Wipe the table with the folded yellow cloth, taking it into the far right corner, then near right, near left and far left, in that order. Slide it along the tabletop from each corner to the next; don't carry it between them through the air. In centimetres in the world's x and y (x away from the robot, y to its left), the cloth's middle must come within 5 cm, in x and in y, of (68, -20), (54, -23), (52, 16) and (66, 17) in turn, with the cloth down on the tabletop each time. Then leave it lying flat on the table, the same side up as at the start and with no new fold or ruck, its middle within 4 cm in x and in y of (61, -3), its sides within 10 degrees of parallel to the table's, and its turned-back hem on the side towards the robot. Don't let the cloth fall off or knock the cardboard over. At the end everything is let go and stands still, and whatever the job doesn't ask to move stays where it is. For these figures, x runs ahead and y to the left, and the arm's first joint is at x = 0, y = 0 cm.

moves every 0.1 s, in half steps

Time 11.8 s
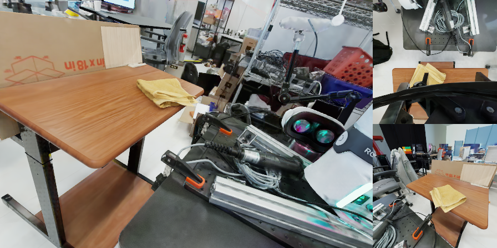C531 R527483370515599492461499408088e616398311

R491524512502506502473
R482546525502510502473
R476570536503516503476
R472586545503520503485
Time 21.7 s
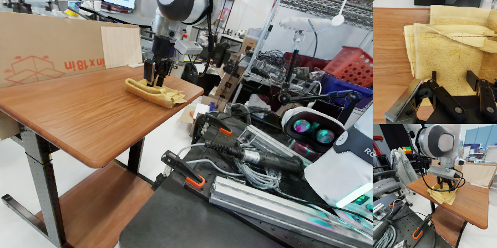C531 R489568398497600497461496408061e559421352

R480504393501498494500
R480502395503498495500
R493502419503496495500
R493502421503496497500
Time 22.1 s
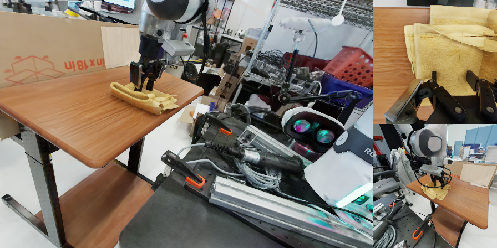C531 R483568385497600497461496408061e556420347

R493502421
R487502411
R494502425
R491502420
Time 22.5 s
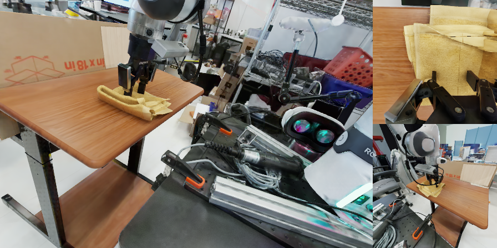C531 R478568375497600497461496408061e554420343

R489502418503498495500
R485502411
R491502426
R488504426
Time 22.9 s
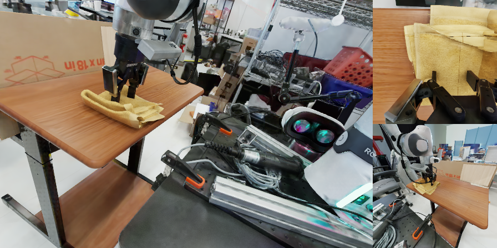C531 R474568364498600497461496408061e552420339

R486504425
R479504418
R466506419
R455508425
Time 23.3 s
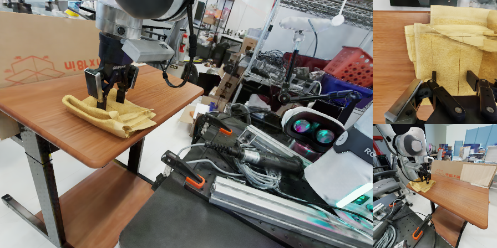C531 R469568352497600497461496408061e550420334

R441510452503496497500
R433510479503496495500
R424512512503498495500
R417512533504498493500
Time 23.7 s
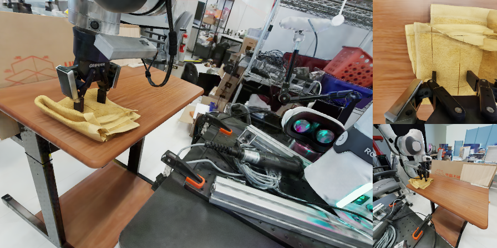C531 R458568348496600497461495408061e546424333

R417512541504498493500
R416514549504496493500
R415514553503496495500
R419514552503496495500
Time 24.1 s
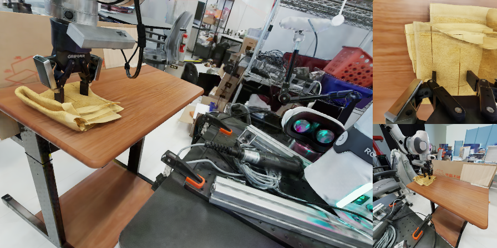C531 R446567353497600496460495408061e540431335

R428514558503494495500
R435514562504494493500
R470512573506492493500
R500510584506492493500
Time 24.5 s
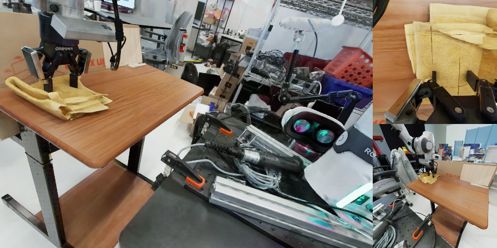C531 R437568360496600496458495409061e536438338

R538510588505490495500
R563508585504490493500
R581508581504490493500
R572506555504490493500
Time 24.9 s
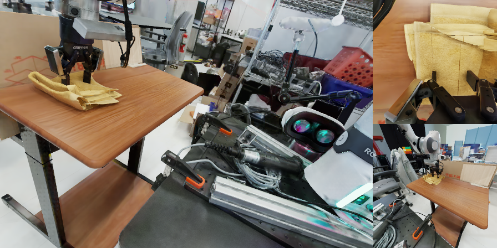C531 R441568373497600497458496409061e538439343

R582504548503490495500
R588504548503490495500
R598504556503490495500
R588504546503492495500
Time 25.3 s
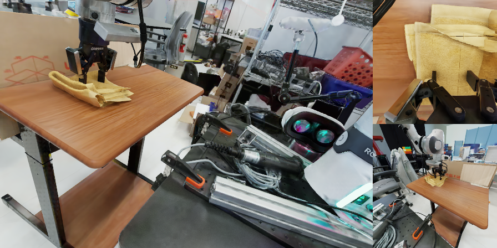C531 R448568380497600497459496409061e541436346

R592504549503492495500
R595504551503492495500
R602504557503490495500
R587504543503490495500
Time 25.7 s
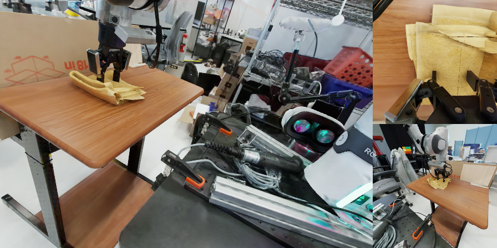C531 R457568389497600497459497409061e545433349

R589504544501492496500
R589504544501492496500
R584504539501492496500
R577504533501492496500
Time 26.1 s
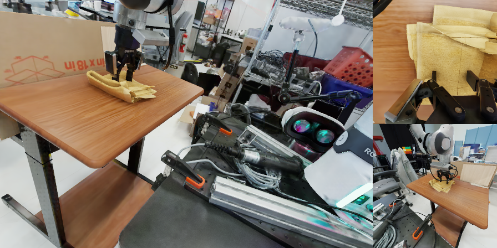C531 R465568396497600498459497409061e548431351

R560488517501492496500
R546474504501492496500
R536442496501492496515
R530412492501492496515
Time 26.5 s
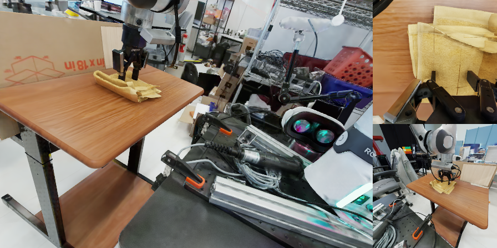C531 R468566399497600498459497409068e551428352

R529380490501492496525
R531360488499492496515
R534390487499492496512
R534428485499492496506
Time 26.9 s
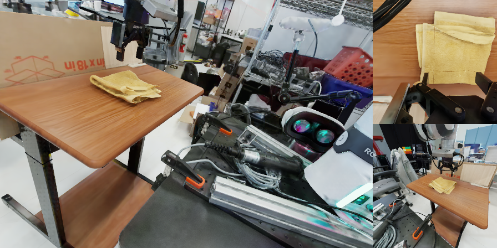C531 R467549399497600499459498409088e556421348

R534468483499492494500
R532494484497492493500
R530502486497492493500
R527500489499492496500
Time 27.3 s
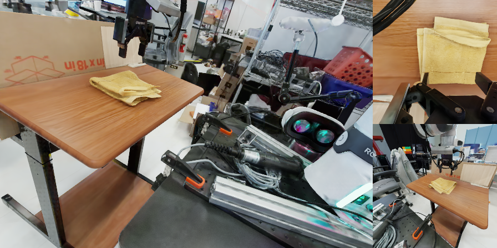C531 R469548398498600498461498408088e557419347

R520494492499494496500
R515490495
R507488497
R503490497
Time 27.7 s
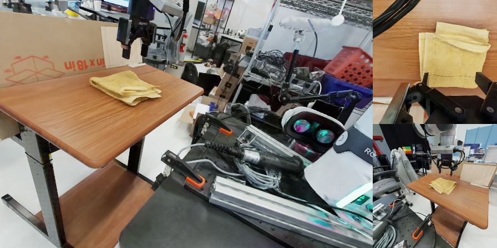C531 R472547398500600498463498407088e558419347

R500496498
hold
R500504502
R498504502
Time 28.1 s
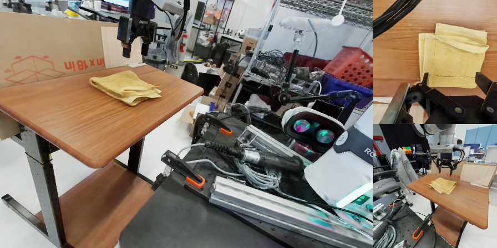C531 R472547397500600498463498407088e558418346

R498504502
R496504501
R496504501
R496504501
R496504501
R496504501
R496504501
R496504501
R496502501
R495502503
R495500503
R495500503
R495500503
R495500503
R496500501
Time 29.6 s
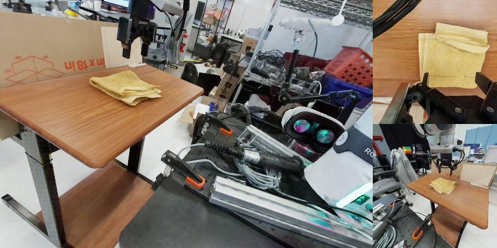C531 R472547397500600498463498407088e558418346

hold
hold
hold
hold
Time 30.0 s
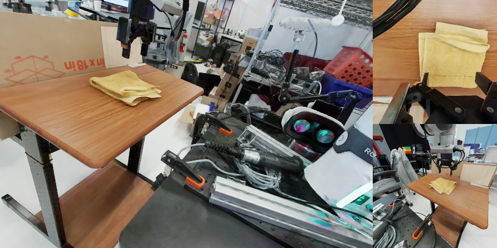C531 R472547398500600498463498407088e558418346

hold
hold
hold
hold
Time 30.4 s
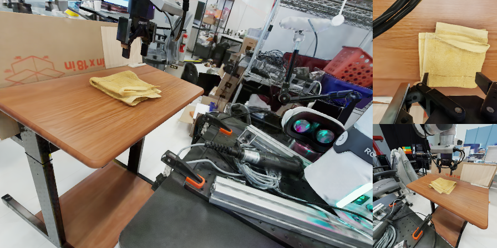C531 R472547398500600498463498407088e558418346

done
